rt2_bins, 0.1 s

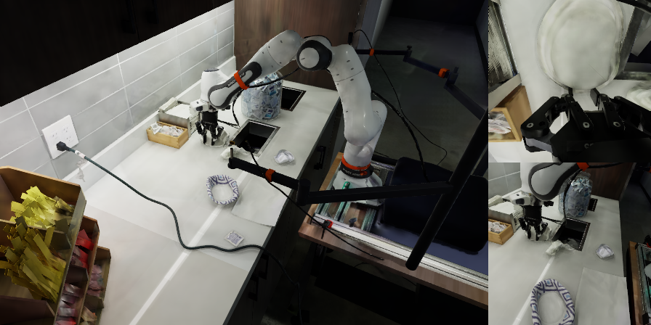R 654 114 23, 0 15 -99, -100 -9 -1, 40. Camera -102 1189 928, 37 -70 -62, -88 -48 2

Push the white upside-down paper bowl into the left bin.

0 132 122 128 128 128 114 140
